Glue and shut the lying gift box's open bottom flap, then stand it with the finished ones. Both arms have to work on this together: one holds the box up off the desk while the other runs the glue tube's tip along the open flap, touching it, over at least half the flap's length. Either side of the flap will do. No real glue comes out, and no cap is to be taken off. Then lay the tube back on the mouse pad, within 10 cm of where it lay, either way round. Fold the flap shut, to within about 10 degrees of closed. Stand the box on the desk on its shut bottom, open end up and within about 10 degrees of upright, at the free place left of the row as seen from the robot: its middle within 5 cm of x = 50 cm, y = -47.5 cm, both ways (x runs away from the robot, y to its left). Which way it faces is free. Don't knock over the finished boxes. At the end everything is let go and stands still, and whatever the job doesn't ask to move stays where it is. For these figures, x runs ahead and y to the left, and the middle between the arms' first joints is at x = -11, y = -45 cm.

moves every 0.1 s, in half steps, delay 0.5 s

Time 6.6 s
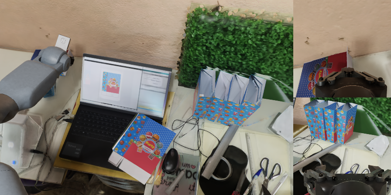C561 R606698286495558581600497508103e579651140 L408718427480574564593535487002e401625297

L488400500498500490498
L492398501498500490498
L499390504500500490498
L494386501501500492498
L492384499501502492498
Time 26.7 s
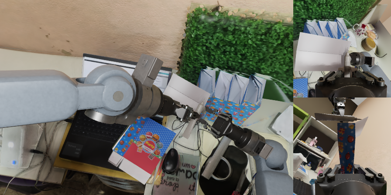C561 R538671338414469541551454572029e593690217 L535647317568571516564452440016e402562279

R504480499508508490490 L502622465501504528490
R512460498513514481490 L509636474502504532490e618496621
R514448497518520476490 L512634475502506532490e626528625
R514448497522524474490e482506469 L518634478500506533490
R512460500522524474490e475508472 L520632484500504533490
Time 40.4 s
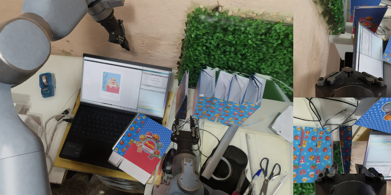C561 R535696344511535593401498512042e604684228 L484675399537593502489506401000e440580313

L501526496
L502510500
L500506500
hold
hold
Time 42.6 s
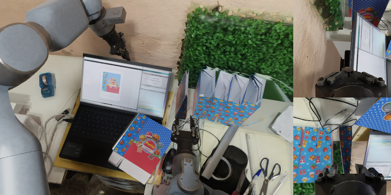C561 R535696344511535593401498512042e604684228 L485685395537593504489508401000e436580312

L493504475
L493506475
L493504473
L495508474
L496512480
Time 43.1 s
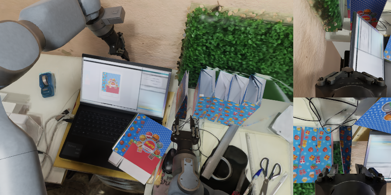C561 R535696344511535593401498512042e604684228 L484683392537593504490509401000e434577310

L497512482
L497512482
L497514482
L497514482
L495512483
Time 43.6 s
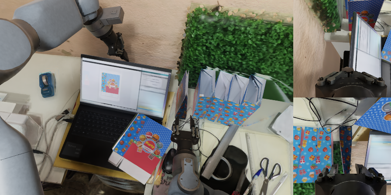C561 R535696344511535593401498512042e604684228 L484681391537593505490509401000e432575309

L497512482
L496512476
L495510470
L494510467
L494512465494502503500
L494516465494502503500
L493516463492502501500
L493518461492502501500
L494518465492502501500
L492520469492502503500
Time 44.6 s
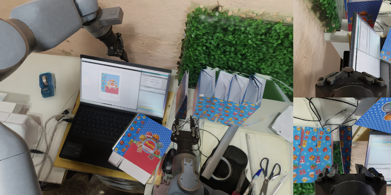C561 R535696344511535593401498512042e604684228 L483680389537593506490510401000e431573308

L493522473492500503500
L493522473492500503500
L493522473492502503500
L493522473492502501500
L493522473492502501500
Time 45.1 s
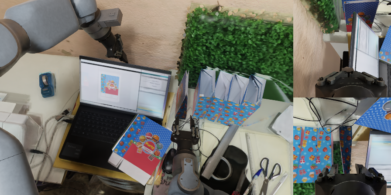C561 R535696344511535593401498512043e604684228 L483679387538592506490510401000e429572306

L493522473492502503500
L493522473492502503500
L493522473492502503500
L495518485492502503500
L497512496492502503500
L501498514492500501500
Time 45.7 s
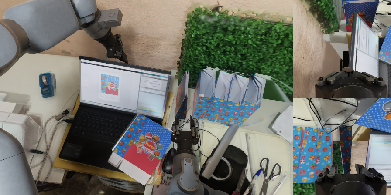C561 R535696344511535593401498512043e604684228 L483679387538592506490510401000e430572307

L501482530
L500442533
L496408525
L497418517
L500444512e492488491
L500476502e491498497
L501490504
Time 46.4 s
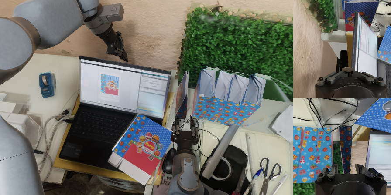C561 R535696344511535593401498512043e604684228 L483676390536593500488505401000e434574309

hold
hold
hold
hold
hold
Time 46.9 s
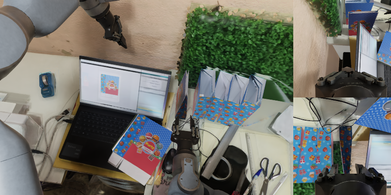C561 R535696344511535593401498512043e604684228 L483664392536593502489506401000e434571308

hold
hold
hold
hold
hold
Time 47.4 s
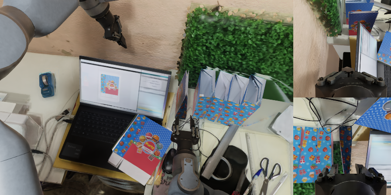C561 R535696344511535593401498512043e604684228 L483664392537593502489506401000e434571308

hold
hold
hold
hold
hold
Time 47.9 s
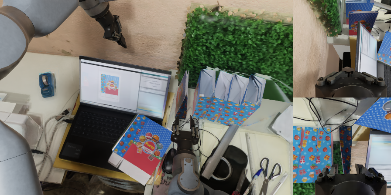C561 R535696344511535593401498512043e604684228 L483664392537593502489506401000e434571308

done
